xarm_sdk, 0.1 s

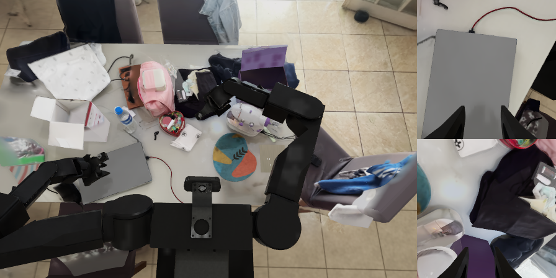R 474 -33 225, 25 12 -96, 72 64 27, 26. L 195 396 211, 21 -38 -90, -87 -49 1, 33. Camera 2 -17 1172, 32 0 -95, 2 -100 0
right.set_servo_cartesian([473.7, -33.3, 224.8, 164.5, 4.0, 130.5])
right.set_gripper_position(219)
left.set_servo_cartesian([194.9, 395.6, 210.8, 179.7, -25.6, -60.5])
left.set_gripper_position(285)

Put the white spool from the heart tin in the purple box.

right.set_servo_cartesian([462.9, -6.5, 219.8, 164.3, 3.1, 133.8])
left.set_servo_cartesian([194.9, 395.4, 210.7, 179.7, -25.6, -60.5])
left.set_gripper_position(290)
